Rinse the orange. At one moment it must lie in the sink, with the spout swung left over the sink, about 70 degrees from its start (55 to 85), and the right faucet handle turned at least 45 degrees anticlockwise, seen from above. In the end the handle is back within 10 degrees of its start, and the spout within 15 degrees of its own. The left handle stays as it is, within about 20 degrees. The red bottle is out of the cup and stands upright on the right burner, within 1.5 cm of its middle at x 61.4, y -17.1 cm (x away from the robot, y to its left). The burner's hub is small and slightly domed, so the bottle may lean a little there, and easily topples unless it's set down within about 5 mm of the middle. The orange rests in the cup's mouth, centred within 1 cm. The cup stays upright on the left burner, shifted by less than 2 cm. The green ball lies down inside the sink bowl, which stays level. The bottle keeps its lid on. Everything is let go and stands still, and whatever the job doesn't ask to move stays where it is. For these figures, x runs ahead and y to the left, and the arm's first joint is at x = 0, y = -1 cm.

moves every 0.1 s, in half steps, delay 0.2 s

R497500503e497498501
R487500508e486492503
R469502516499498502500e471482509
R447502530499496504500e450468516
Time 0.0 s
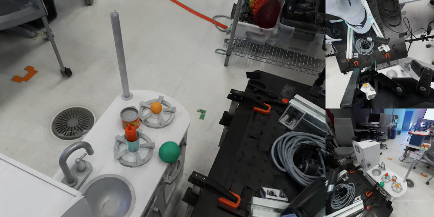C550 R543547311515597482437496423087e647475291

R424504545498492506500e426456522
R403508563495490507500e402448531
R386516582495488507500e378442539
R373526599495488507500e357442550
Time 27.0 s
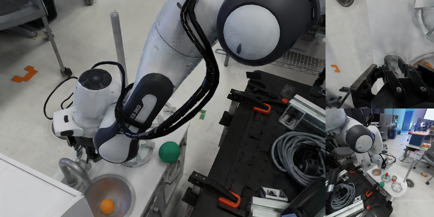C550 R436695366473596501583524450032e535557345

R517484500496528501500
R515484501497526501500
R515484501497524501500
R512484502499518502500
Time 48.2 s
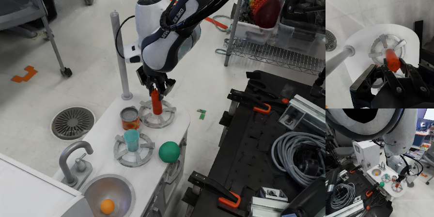C550 R490685420503600498582496443035e555537371

hold
hold
hold
hold
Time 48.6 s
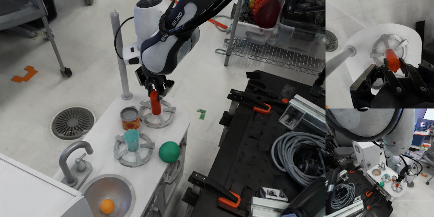C550 R489685420503600499582497443035e554538370

hold
hold
hold
R501498498499500502518
R501498498499500502518
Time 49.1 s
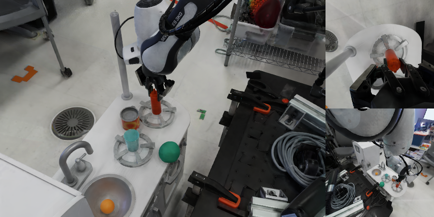C550 R490685420503600499582497443035e554538370

R501498498500500500518
R503500497498500499510
R503500497
R503500497
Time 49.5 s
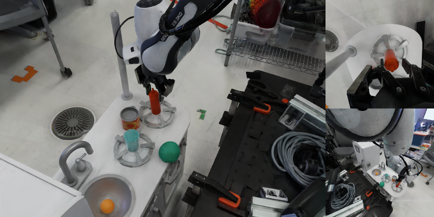C550 R489685420502600499582497443053e554538370

R503500497
R503500497
R503498497
R503498497
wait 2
R499474497500500500505
R499450497500500500505
R498420495499502502507
R499394491
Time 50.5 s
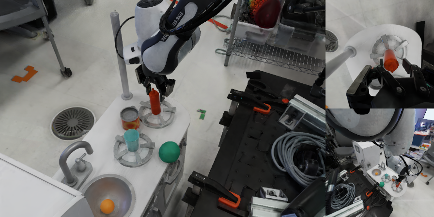C550 R489684420502600499582497443057e554535370

R493404461497508501500
R488424432497510501500
R485446412497512501500
R481472400499510502500
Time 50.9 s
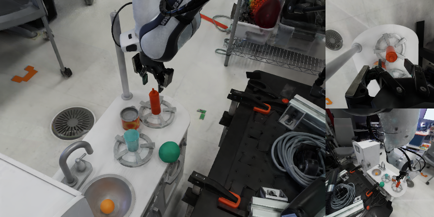C550 R487671419500600499581499442060e555527369

R474486399501510503500
R469494402503510503500
R478496431503510503500
R478496437503510503500
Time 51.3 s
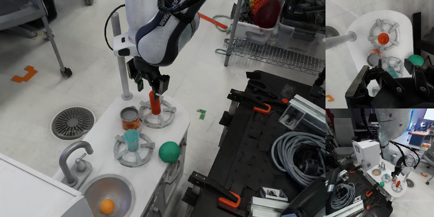C550 R483669403500600497579498439060e553520365

R475496438505510504500
R472496430505510504500
R475496444505508504500
R475494440505510504500
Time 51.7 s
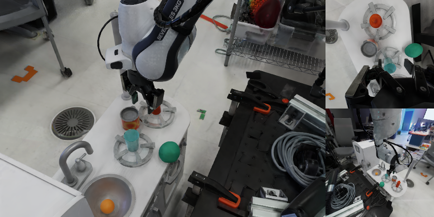C550 R479670390499600497577499436060e549518360

R472494437505510504500
R469496427505512504500
R475496444505510504500
R472496441505510504500
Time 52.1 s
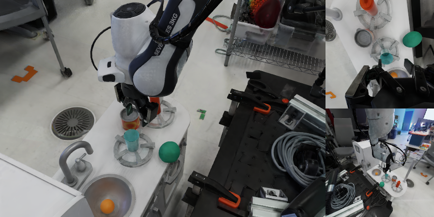C550 R476671380498600497575500434060e546517356

R471496439505510504500
R467496431504510506500
R472494447505508504500
R472498443505510504500
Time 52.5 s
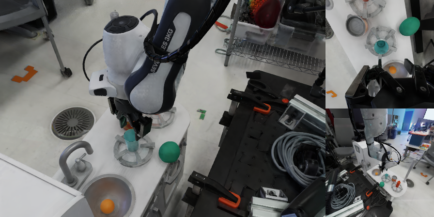C550 R472671369497600497573500431060e542517350

R468500440504510506500
R465502432504510506500
R472502447504508506500
R468514448505508504500
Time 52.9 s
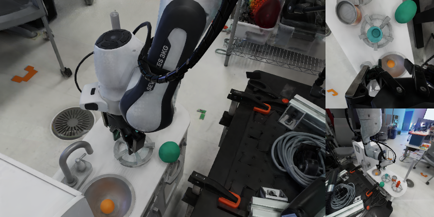C550 R468672358496600497570501429060e539517345

R464526447504510506500
R458538440504510506500
R463538455504508506500
R458552464504506506500
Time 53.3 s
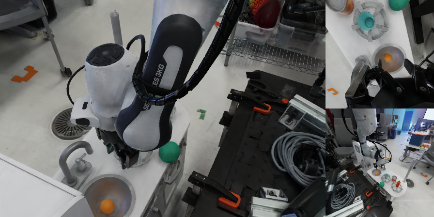C550 R465673348495600498568502427060e536518339

R456558474504506506500
R454562479504506506500
R455560482504506506500
R457552489504504506500
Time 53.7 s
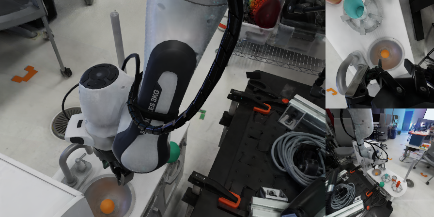C550 R463679341495600498567502426060e532522334

R462546495506504506500
R464540500506504506500
R466536500504502506500
R468534501504502506500
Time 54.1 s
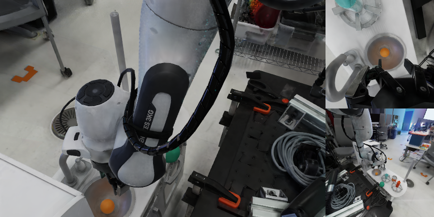C550 R461685338495600498566502425060e530528332

R470532502504502506500
R470532500504502506500
R471530498504502506500
R472526501504502506500
